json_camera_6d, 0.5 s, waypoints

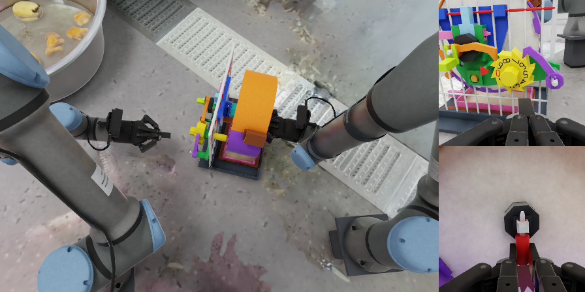R 105 -86 888, -97 -24 4, 22 -82 53, 14. L -172 -35 868, 99 8 15, -3 95 -31, 1. Camera 973, 3 -34 -94
{"right": {"position": [0.105, -0.086, 0.888], "rotation": [0.097, -0.520, -0.849, 0.223, -0.820, 0.528], "gripper": 0.014}, "left": {"position": [-0.172, -0.035, 0.868], "rotation": [0.168, -0.302, -0.938, -0.028, 0.950, -0.311], "gripper": 0.001}}

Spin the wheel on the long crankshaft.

{"right": {"position": [0.106, -0.092, 0.878], "rotation": [0.095, -0.511, -0.854, 0.224, -0.825, 0.518], "gripper": 0.062}, "left": {"position": [-0.172, -0.035, 0.868], "rotation": [0.168, -0.302, -0.938, -0.028, 0.950, -0.311], "gripper": 0.000}}
